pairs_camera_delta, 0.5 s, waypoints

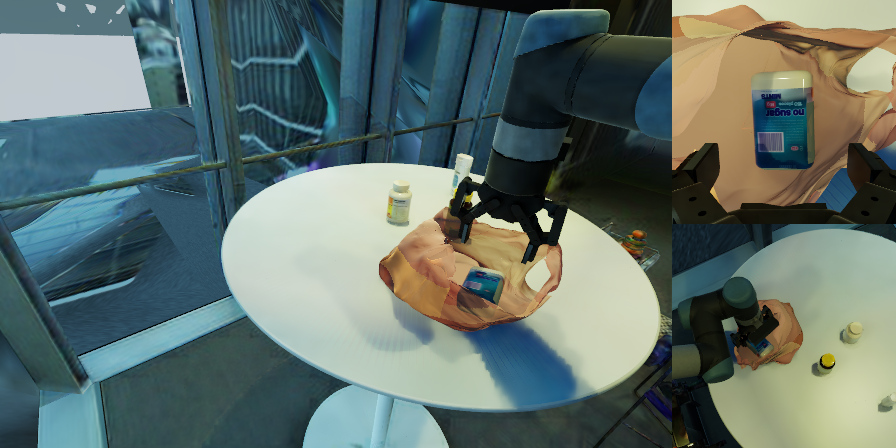R 243 34 501, 3 83 56, 81 31 -50, 80. Camera 393, 2 -87 -50

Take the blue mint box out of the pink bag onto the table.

position x=+9 y=+68 z=+55 rotation rx=+0.3 ry=+1.3 rz=-1.0 grip=+1
